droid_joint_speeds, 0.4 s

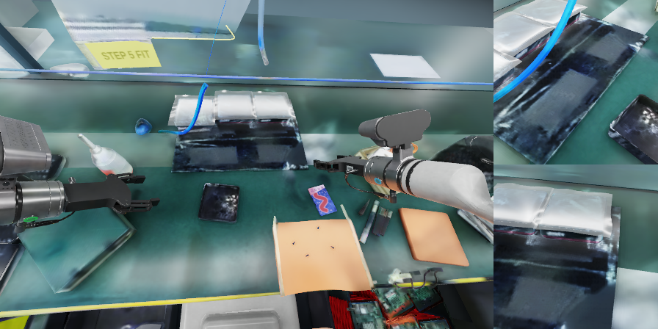R joints 15 77 -138 -114 12 52 60, 370 -231 121, 60 12 -79, 19 -98 0, 66. L joints 4 -109 68 93 112 89 -116, 294 228 129, 37 -56 -74, -79 -61 7, 66. Camera 135 34 529, 49 -8 -87, -5 -100 7

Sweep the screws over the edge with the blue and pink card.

[0.35, -0.09, -0.04, 0.11, 0.61, 0.18, -0.12, 0.00, -0.11, 0.03, 0.09, -0.24, -0.09, 0.04, 0.34, 0.00]
